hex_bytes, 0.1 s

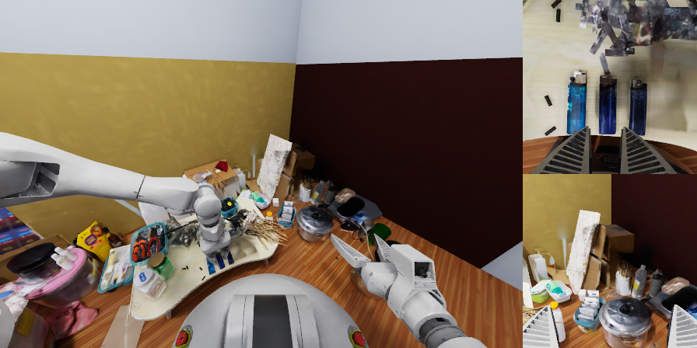R 287 436 299, 1 34 94, 100 -1 -1, 119. L -170 645 349, -3 100 2, 88 1 48, 32. Base. Camera 706, 0 55 84, 100 0 0

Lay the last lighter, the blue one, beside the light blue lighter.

80080080080080080001E80D80071F800800800BA1800800800
